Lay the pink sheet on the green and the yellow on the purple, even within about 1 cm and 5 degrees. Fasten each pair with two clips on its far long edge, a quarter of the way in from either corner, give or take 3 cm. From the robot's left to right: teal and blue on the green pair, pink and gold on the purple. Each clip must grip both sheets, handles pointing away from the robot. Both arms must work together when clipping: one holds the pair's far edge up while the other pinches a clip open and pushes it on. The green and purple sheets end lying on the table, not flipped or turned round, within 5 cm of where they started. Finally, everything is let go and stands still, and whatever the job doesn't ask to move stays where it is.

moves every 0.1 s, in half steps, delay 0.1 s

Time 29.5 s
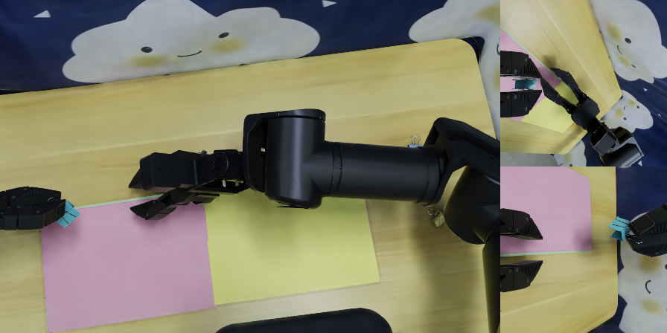C578 R450743290430570490486500599033e578687282 L428713282579557522557446438018e385671188

R492506499500496500500 L482498496501502503490
R490504498500494500500 L483500495502504501490
R493504501 L488500497
L494502499
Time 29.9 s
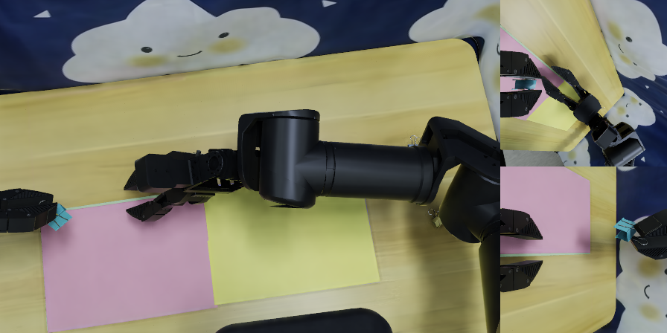C578 R448744289430570488484500599033e576687282 L426712281579557520555447436018e385670188

hold
hold
hold
hold
hold
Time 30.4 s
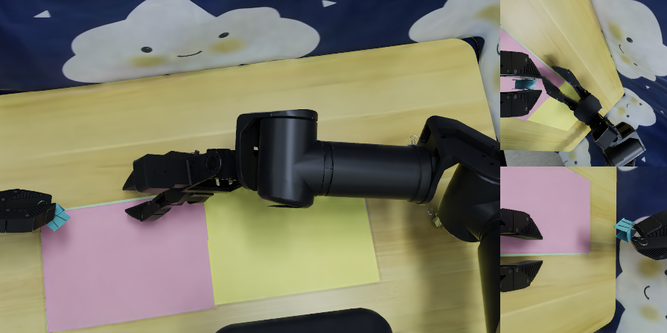C578 R448744289430570488483500599033e576687282 L425712281579558520555447436018e385670188

hold
R498512499 L500500500502504501490
R495522498 L500502500501506503490
R493534495 L502508496501514503490
R494538493 L504508495503520503490
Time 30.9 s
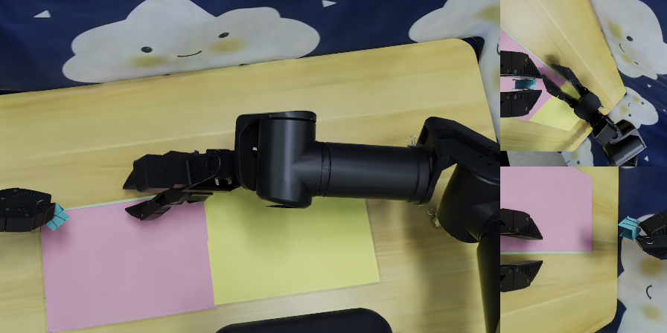C578 R447747290430570489483499599033e575687282 L425712281579558518554448433018e384668189

R498532495 L502510495501522503490
R500524496 L502510496503524503490
R500512496500502500467 L502512496503524503490
R500506496500502500467 L502512495503524503490
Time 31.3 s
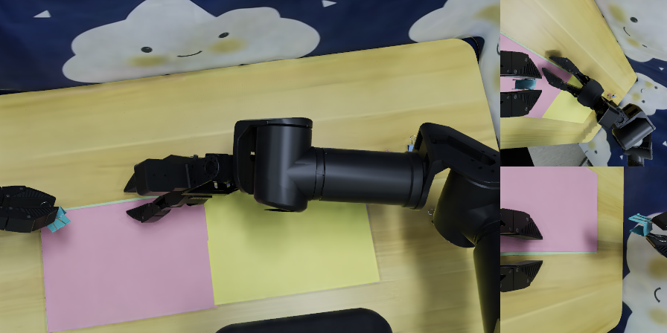C578 R447752290430571489484500599028e575689281 L426714280580560506543451424018e381662195

R499490493500500500477 L502512495503522503490
R499476493499500502492 L502510495501522503490
R498452490499500502492 L502510495501524503490
R501436492500500500492 L501512494503524503490
